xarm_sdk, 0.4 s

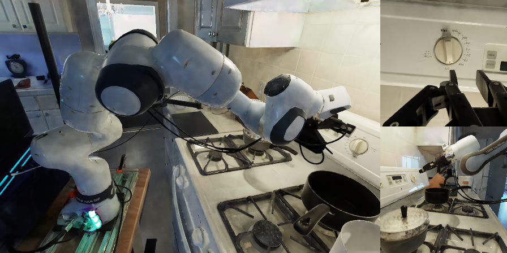R 835 24 239, 84 20 -50, -28 95 -10, 31. Camera 322 -502 532, 2 88 -47, 100 -2 1
arm.set_servo_cartesian([835.1, 23.6, 239.0, -168.9, 59.5, -153.8])
arm.set_gripper_position(304)

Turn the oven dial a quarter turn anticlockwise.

arm.set_servo_cartesian([845.8, 16.0, 222.0, -162.2, 63.6, -147.0])
arm.set_gripper_position(313)
